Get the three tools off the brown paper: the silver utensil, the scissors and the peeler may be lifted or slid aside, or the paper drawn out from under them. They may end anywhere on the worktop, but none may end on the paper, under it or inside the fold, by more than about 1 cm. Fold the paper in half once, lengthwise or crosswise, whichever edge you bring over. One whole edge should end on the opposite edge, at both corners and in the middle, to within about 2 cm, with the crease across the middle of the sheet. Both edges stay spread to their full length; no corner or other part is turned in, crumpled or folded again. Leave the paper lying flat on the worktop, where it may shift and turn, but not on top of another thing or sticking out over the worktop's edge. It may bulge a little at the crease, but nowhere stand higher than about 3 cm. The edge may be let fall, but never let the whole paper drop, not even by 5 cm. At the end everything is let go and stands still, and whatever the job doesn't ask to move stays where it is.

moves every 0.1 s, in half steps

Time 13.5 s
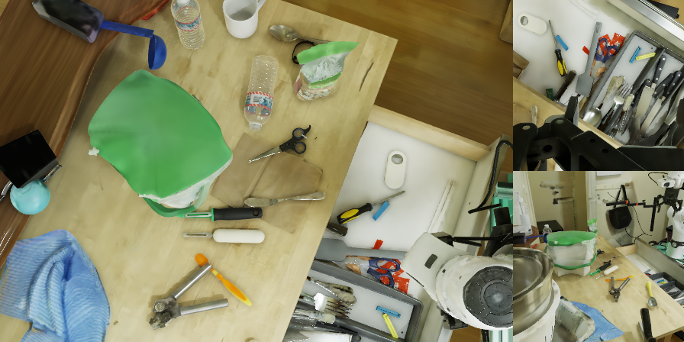C575 R572759271509599514513513402088e685697270

R480516517499500501493
R462532532497500503493
R443546548496500501494
R433554561496500501493
R431556566496500501492
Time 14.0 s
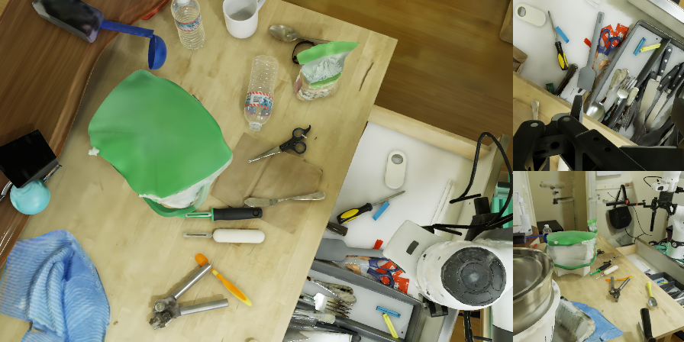C575 R565765276508599511512510401077e680695270

R429554565497498503492
R431552564497498503493
R431550564497498503493
R432548562497498503494
R431548564497498503492
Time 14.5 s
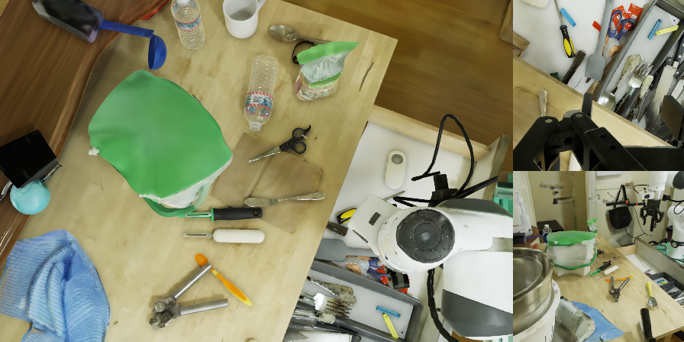C575 R555775285506599508511508401066e670692272

R428546564497496503492
R426544565499496501493
R424544565499498501493
R422544566499498501493
R421544565497498503494
